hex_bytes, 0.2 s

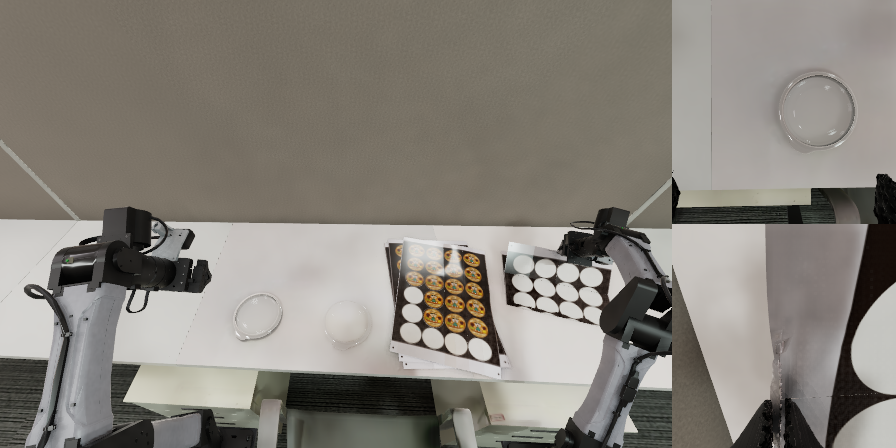R 738 756 572, 12 85 52, -22 53 -82, 8. L -350 532 346, 3 88 48, 100 0 -7, 94. Camera 856, -2 73 69, 100 2 0

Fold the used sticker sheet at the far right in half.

8038028588227FB802FFF800800800800800800000
